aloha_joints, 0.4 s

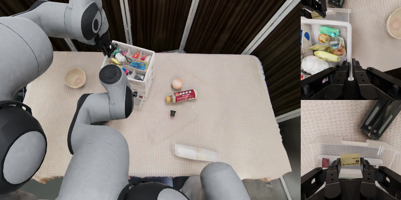R joints 105 40 -66 -129 53 146 152, 461 71 91, 20 0 -98, 24 97 5, 38. L joints -6 17 -5 -105 1 121 145, 617 136 223, -1 0 -100, 37 93 -1, 5. Camera 133 -35 842, 36 -2 -93, -5 -100 1
[-0.101, 0.295, -0.088, -1.826, 0.025, 2.113, 2.531, 0.06, 1.827, 0.696, -1.143, -2.255, 0.924, 2.543, 2.647, 0.44]

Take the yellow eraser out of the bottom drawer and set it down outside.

[-0.101, 0.296, -0.086, -1.851, 0.027, 2.142, 2.525, 0.00, 1.872, 0.669, -1.193, -2.291, 0.884, 2.513, 2.695, 0.00]
